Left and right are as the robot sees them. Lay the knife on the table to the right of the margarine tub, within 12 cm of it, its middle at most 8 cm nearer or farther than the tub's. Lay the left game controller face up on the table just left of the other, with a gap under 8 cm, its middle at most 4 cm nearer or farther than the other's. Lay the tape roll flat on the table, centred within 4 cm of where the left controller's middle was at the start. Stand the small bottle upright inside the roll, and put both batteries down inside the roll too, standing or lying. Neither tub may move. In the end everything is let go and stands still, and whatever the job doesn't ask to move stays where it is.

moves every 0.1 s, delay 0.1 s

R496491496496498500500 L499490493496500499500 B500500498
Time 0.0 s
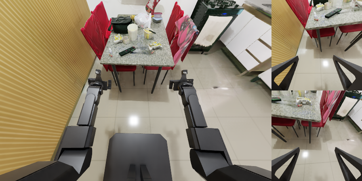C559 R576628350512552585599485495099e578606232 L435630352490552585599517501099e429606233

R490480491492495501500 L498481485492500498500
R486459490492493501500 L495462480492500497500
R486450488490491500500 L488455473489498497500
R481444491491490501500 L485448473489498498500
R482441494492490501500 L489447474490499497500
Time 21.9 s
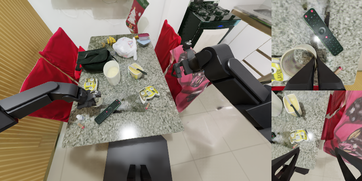C558 R558587333487591539595500533099e620567264 L434629302527596503516499401005e373550252

L482492492
L486492496
L490496499
L493500500
L493502499
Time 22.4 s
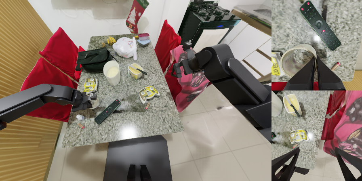C558 R558587333487591539595500533099e620567264 L430629299527596503516499401005e371547249

L492502500
L492503501
L492504501
L493501500
L495498501
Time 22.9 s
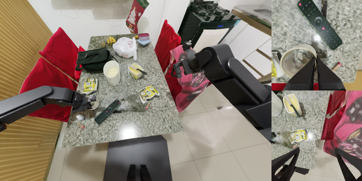C558 R558587333487591539595500533099e620567264 L429631298527596504516500401005e371547248

L496497501
L496497502
L496497501
L496497502
L497497501
L497498502
L497499501
L497499500
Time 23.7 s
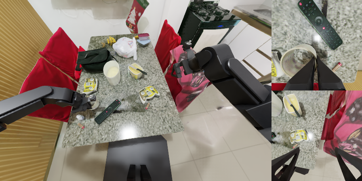C558 R558587333487591539595500533099e620567264 L428631298527596504516500401005e371547248

L498499500
L498499500
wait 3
L498508499500500501496
L497516498
Re508485505 L501517496
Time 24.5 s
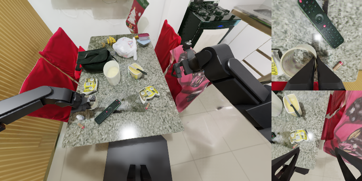C558 R558587333487591539595500533099e620566264 L426632298525597505515501401005e371547248

Re510480506 L503516497
R504496501 L508510499499500499524
R498496501 L511508498498500498524
R496499500 L511506498499501498517
R498499500 L510505498
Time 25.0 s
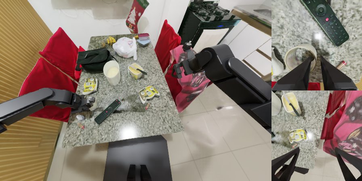C558 R559588333488591539595499533099e622562265 L424635298523597506517502401025e371548247

R498499500 L511505497
L511505497
L509504497
L504489499499499499500
L501474501
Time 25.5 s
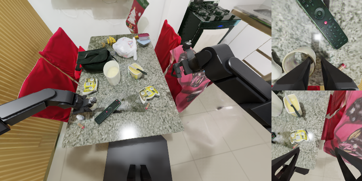C558 R558587333486591539594500533099e622561266 L427636298525597504517500401027e371549248

Re507484505 L497471511503493501500
Re508480506 L488474522506485503500
R504498501 L488481524507483502500
L491487521506483501500
R498502500e505484506 L490490517504483502540
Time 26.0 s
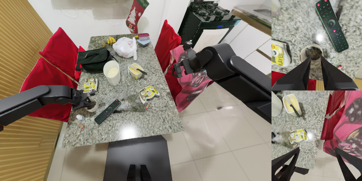C558 R559587333487591540595499533099e624557267 L426628304522597514538504407027e370547246

R499503499e507479507 L491490519504483502540
R504499499 L495490520505483501540
R502499500 L497491519505484500539
L502492518505484499526
Re505481507 L502492520505484499510
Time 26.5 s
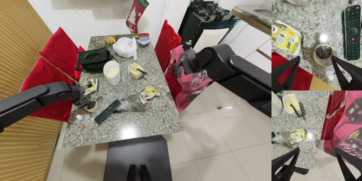C558 R558587333487591540595499533099e625553269 L420626314511596526566513426094e371549245

R490505508498497498460e496480519 L503491520505484499500
R483507516496492494460 L501491521505483499500
R473514522494492496460 L503492518505487499500
R466517524493492497472 L502493515504489499500e508517500
R468516524493492497487e470487538 L500493515504489500500e508516500
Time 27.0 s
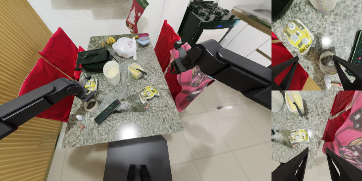C558 R551589338488593533590496543044e620548278 L419624322501594534584517449099e374555246

R470515524493492497500e470481538 L500494516504488499500
R474514526494492494500 L499494515504489500500
R471517524493492495500 L498492517505489500500
R468518523492492496500 L498492517504488500500
R470515524493493496500e459482532 L496491519504488500500
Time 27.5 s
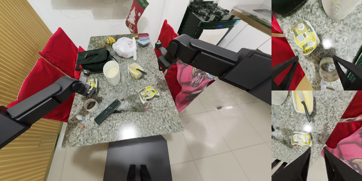C558 R539595348490597522581495559035e608544293 L419623326494593537592519466099e377562247

R471514526493493495500e457477531 L497491520505488500500
R474512528495493494500 L495492519505488501500
R472514526494494495500 L497493518504488500500
R472517523493494495500 L496492518504488500500
R477519522495496496500e450486518 L496496518504489500500
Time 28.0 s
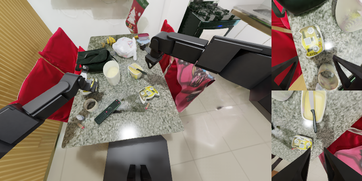C558 R523602359496600507566498575035e586538307 L417622334483590539597522490099e383568251

R484520519497499497500e458488513 L496500516504490500500
R495519517498499496500 L497502513503491499500
R494517513498500498500 L496501512502493500500
R493512509 L496497511502495500500
R494512504 L497500508502497500500
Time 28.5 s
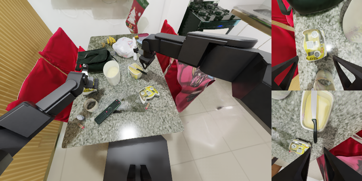C558 R517609365501600500561499579035e569536312 L416624338477589539597523504099e387573254

R496513501e488498502 L498503505
R498514500e489497502 L498505504
R498512500 L498505503e500499504
R494507502 L498505503e500498504
R494508501 L499507501
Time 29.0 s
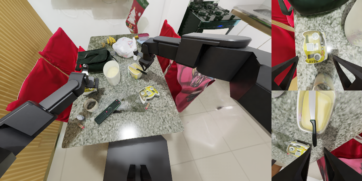C558 R517614366501600500561499579035e566536312 L416626340477588541597523507099e389574255

R495510500 L497504503
R496509500 L499502502
R496508499
R495507498 L502500502
R494507497 L502500502
